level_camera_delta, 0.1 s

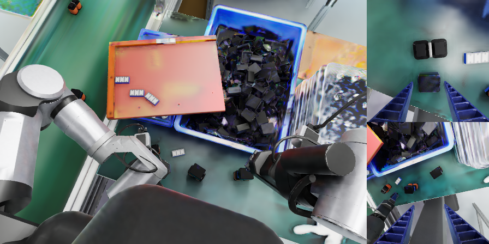R 174 575 64, -8 98 19, 81 18 -56, 57. L -102 805 113, -3 96 27, 99 0 14, 58. Camera 835, 0 95 32, 100 0 0

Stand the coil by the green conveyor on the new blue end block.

R500500500500500500501 L498476525513497503513
